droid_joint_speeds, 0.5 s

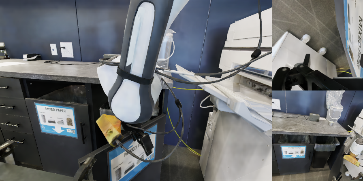R joints -56 45 27 -132 -120 153 125, 427 -172 -201, 19 -27 -94, 73 68 -4, 88. Camera 13 -235 162, 93 20 -31, 22 -98 2

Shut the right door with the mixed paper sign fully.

[0.20, 0.08, 0.08, 0.10, 0.02, -0.17, 0.09, 0.00]
